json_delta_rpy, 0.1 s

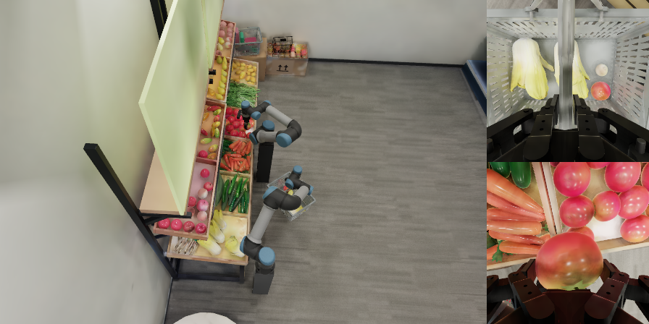R 195 -634 468, -7 -4 -100, -17 -98 5, 75. L -238 -105 276, 0 0 -100, 61 -79 0, 17. Camera 146 1296 2679, 2 -56 -83, -100 -5 1

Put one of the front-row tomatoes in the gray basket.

{"right": {"position": {"x": 1.6, "y": 8.4, "z": 6.8}, "rotation": {"roll": -0.3, "pitch": -0.7, "yaw": 1.9}, "grip": 0.42}, "left": {"grip": 0.00}}
